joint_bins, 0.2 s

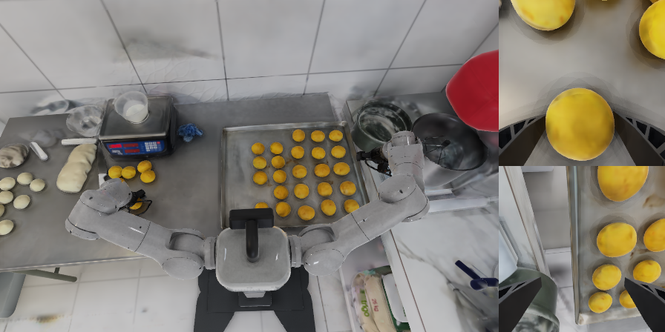R joints -123 37 76 -68 -68 -38 -39, 451 -544 134, 34 14 -93, -1 99 15, 89. L joints 114 39 -56 -98 -148 20 3, 316 564 19, 23 14 -96, 50 -87 0, 82. Camera -164 -6 1200, 49 1 -87, -3 -100 -2

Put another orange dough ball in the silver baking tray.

128 128 128 128 128 128 128 254 127 128 129 127 128 126 127 187
